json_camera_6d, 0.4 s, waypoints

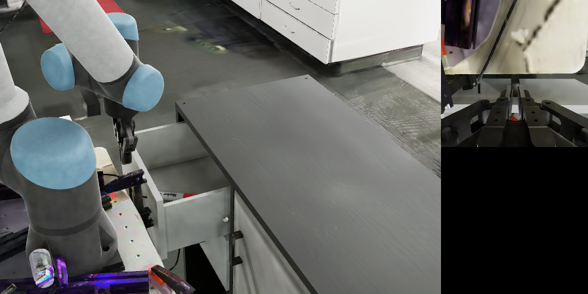R -204 15 1176, -4 84 54, -39 -51 76, 9. Camera 1023, 0 -83 -56
{"arm": {"position": [-0.204, 0.015, 1.176], "rotation": [-0.918, 0.183, -0.351, -0.394, -0.509, 0.765], "gripper": 0.009}}

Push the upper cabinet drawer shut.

{"arm": {"position": [-0.197, 0.033, 1.191], "rotation": [-0.917, 0.206, -0.341, -0.398, -0.507, 0.764], "gripper": 0.008}}
